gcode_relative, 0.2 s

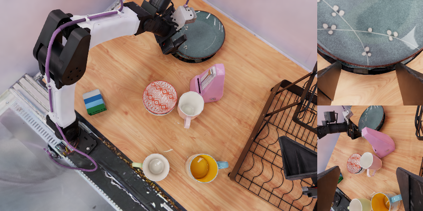R 323 -187 358, 73 62 -30, 38 -72 -58, 86. L 503 254 50, 56 -34 -76, -52 -86 1, 86. Camera 132 2 763, 19 17 -97, 65 -76 0

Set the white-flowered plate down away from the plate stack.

T2 G91 G1 X11.3 Y-6.3 Z0.6
